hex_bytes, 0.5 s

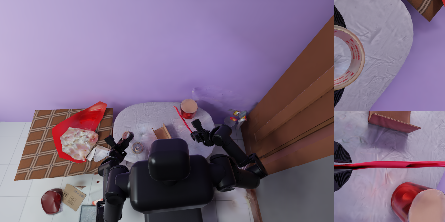R 172 1283 469, -27 87 42, 84 0 54, 10. L -319 1336 481, 15 56 81, 79 -56 24, 85. Camera 1440, -1 89 46, 100 2 0

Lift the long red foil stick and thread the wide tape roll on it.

9FB7457B4A4C7D9400FFF7D19446FE64A86858F8A2
